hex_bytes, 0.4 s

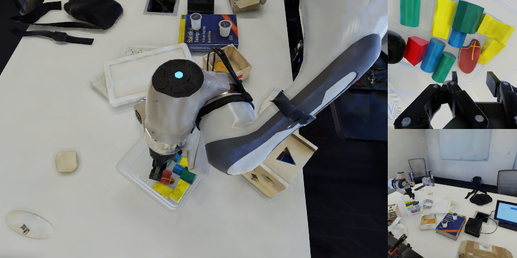R -96 564 175, -21 98 -6, -19 -10 -98, 49. Camera 647, -1 89 45, 100 1 0

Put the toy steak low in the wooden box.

7FF7FD80980080080072B
